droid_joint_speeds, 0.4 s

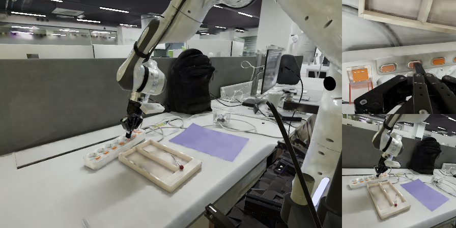R joints 7 43 4 -103 28 155 -32, 671 151 64, 13 26 -96, -30 93 21, 0. Camera -6 516 407, 70 -65 -31, -68 -73 0

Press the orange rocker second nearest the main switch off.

[0.00, 0.03, 0.00, 0.00, 0.01, 0.02, -0.02, 1.00]
